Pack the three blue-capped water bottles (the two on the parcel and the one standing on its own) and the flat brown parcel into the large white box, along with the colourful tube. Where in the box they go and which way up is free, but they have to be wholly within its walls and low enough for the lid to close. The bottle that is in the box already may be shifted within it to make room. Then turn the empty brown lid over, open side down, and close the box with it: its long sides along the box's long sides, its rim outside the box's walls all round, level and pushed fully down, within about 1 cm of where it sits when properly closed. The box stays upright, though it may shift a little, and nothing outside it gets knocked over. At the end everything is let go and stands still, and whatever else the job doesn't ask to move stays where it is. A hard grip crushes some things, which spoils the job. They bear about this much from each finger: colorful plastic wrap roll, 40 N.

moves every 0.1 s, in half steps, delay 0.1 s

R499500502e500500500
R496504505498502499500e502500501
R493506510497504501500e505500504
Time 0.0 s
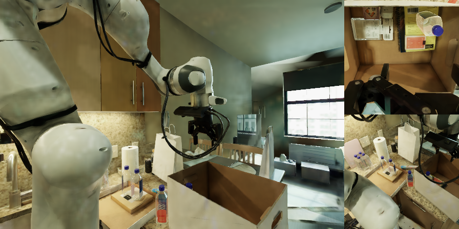C500 R530536390506599515437492578084e436436310

R488512516496508500500e508498506
R483516523493512501500e513498510
R478520529491516500500e516498512
R474524532489518499500e517496515
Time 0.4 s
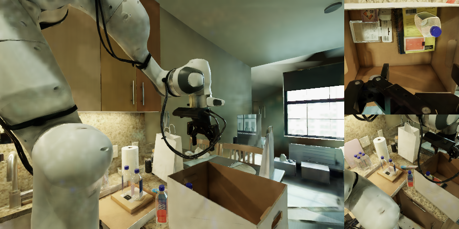C500 R528538393505599513441493580084e437436311

R472528538488522497500e520496518
R470530541487524494500e521496521
R466532546487526494500e524496524
R462534549488526492500e525496527
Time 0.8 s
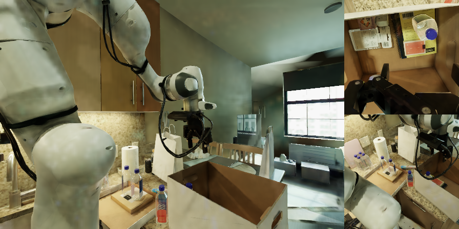C500 R523542398507600506450498587084e439435314

R459536550487528490500e524496529
R457536551488528488500e524498533
R453538553491530487500e523498535
R451538554491530485500e522498539
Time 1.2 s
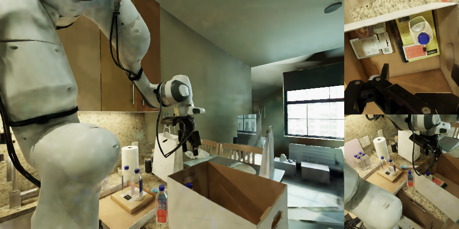C500 R516547405512599499462506592084e442435317

R449538553491530485500e521500541
R446538554494530484500e518500541
R444536554498530481500e516500542
R444534554498530479500e513502543
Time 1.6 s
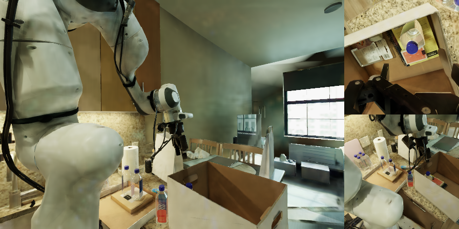C500 R506553412518598493477511597084e445435322

R443534553501528478500e510502544
R441534552503528479500e509502546
R442532550505526480500e508504545
R441530547505524480500e505504546
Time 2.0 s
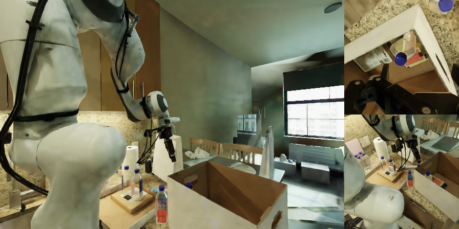C500 R496559419527596491491512599084e446435328

R441528546507522481500e501504545
R445528543508520482500e500506542
R447526539510520483500e499506539
R450524536510518483500e498506537
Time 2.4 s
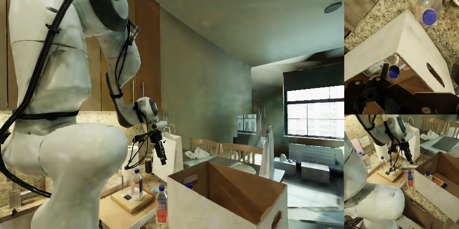C500 R487563424534594491502509600084e446436333

R454522534511516485500e497506534
R458518529510514487500e496506531
R464516525510512489500e496504527
R472512522509508491500e496504522
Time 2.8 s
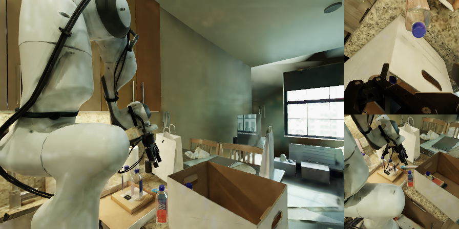C500 R479566428539592493510503599084e445436337

R478510519506506492500e498504519
R486506516505504494500e498504514
R494502513504504495500e499502511
R499500511
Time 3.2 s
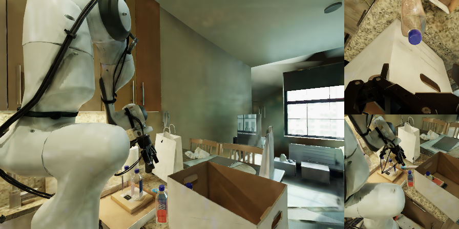C500 R476568429541591494512501599084e445437338

R502498510
R502498510
R502498510
R501500507
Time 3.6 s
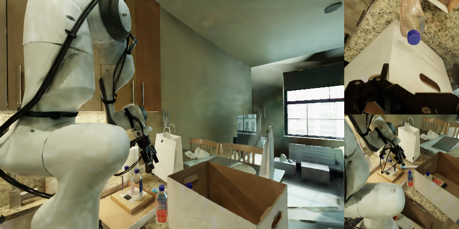C500 R476568430542591495513500599084e445437339

R500500504
hold
hold
hold
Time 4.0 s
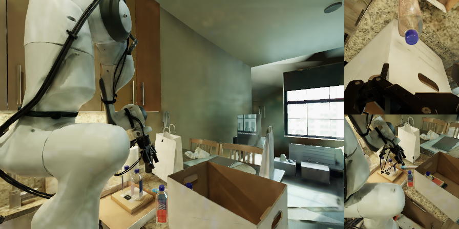C500 R476568430542591495513499599084e445437339

hold
hold
R505522498498500499476
R508542497498498499476
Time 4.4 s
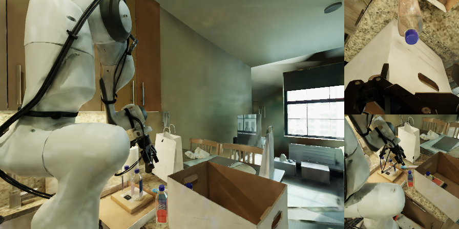C500 R477568430542590495513499599081e445437341

R512570497499500502479
R515592496499500502489
R515596491
R518590491
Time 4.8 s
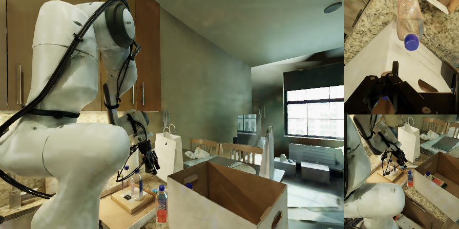C500 R479578430543590495513500599060e446439347

R517576492
R516560494
R516546499
R513536501
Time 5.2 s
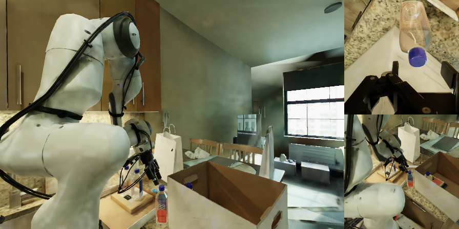C500 R480589429543590494513501599060e447442355

R510526502
R510522502
R511518501
R513518500
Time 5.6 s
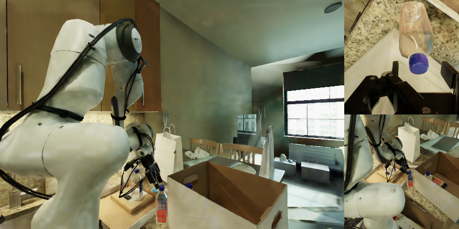C500 R481592429543590494513501599060e448444358

R513520500
R513520500
R511516501
R508512502
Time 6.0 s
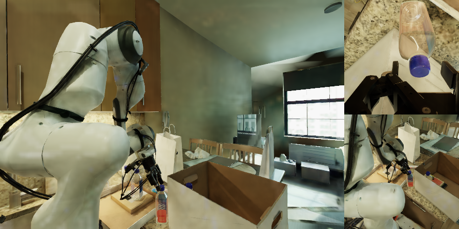C500 R483594429543590494513501599060e449445360

R506506501
R504504500501500503460
R503502499501500503460
R503502499501500503460
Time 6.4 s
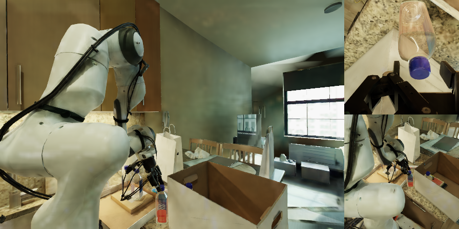C500 R483595429543590494513500599047e449445361

R503502499501500503460
R501502498500500500463
R496500498500500500469
R496500498500500500469
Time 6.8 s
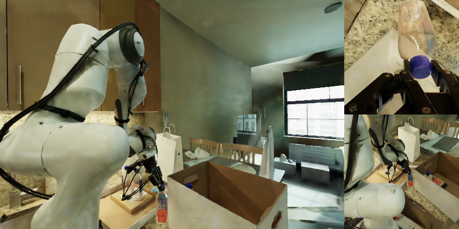C500 R484595429542591495513500599031e449445361

R496500498500500500469
R497500497
R497500497
R497500497
R497500497
R497500497
R497500497
R497500497
R497500497
R497500497
R497500497
R499500497
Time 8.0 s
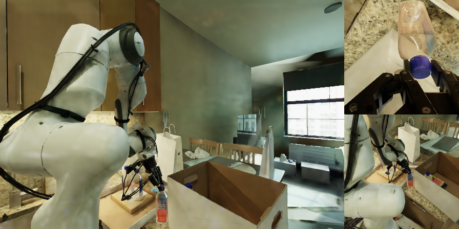C500 R483595429542591495513500599031e449444360

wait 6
R499476497
R499450497
R501404498
R504362500
R507330499
R505316494
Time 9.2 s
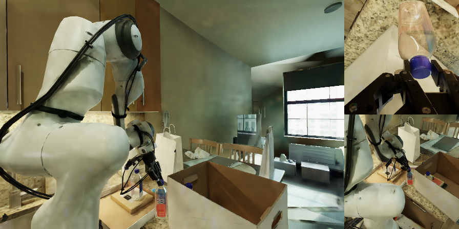C500 R483583430543590495514499599031e448441351

R502314490
R500316487
R497320488
R497322492498496504490
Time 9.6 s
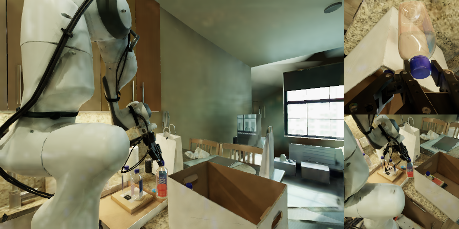C500 R484558429544590495515499599031e445436333

R496330498497496505490
R495336502497496505490
R494354504497496505490
R495368506497496505490
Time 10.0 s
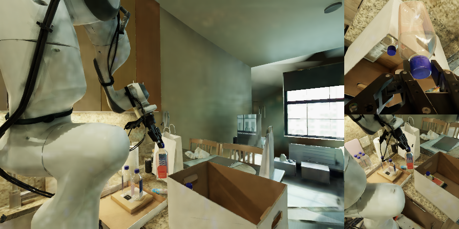C500 R484535428544590495515498599031e444435320

R515394500496496505490
R536412493495496506490
R562442485495496506490
R581462478497496507490
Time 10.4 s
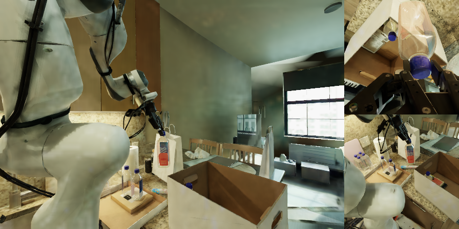C500 R488523427545589495514498599031e443435315

R589476475497496507490
R593480475497496505490
R594482477500494504490
R598484479501494503490
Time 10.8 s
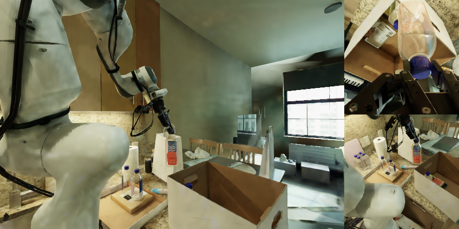C500 R500522421542590492516501599031e444435313

R578484488502494501490
R579484486502492501490
R582486485502492501490
R594486482504492502490
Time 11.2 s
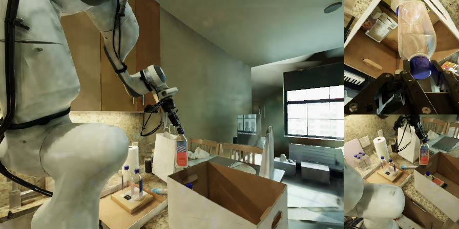C500 R512521418542590492516501599031e445436312

R579486486504492502490
R583488483502492501490
R587488483502492501490
R597488481503492499490
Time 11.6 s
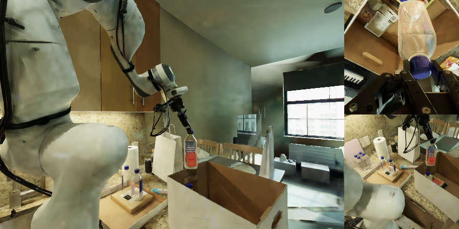C500 R522521413542591493515501599031e446436312

R583488488501494498490
R587488487
R594488488500494500490
R606486485500494500490
